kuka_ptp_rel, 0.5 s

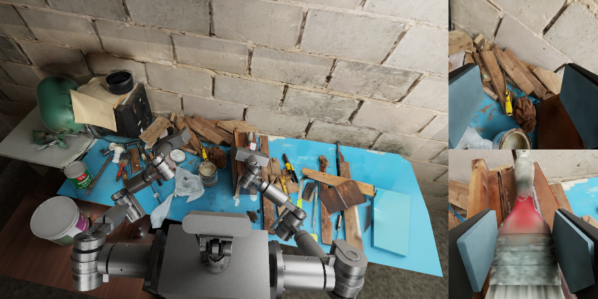R joints 148 -107 32 60 -2 -77 -109, 612 -119 274, 77 3 -63, -10 -98 -17, 41. L joints -131 -87 145 -108 11 88 -81, 604 227 396, 87 -10 -48, 15 -88 46, 60. Camera -150 -22 1362, 57 2 -82, 6 -100 2

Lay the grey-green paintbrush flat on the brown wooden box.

R: PTP_REL {A1 0.15, A2 1.40, A3 -5.33, A4 -0.92, A5 2.30, A6 2.24, A7 4.57}
R: GRIP(58.8)
L: PTP_REL {A1 0.02, A2 -0.05, A3 -0.06, A4 0.00, A5 0.03, A6 0.02, A7 0.08}
L: GRIP(60.2)
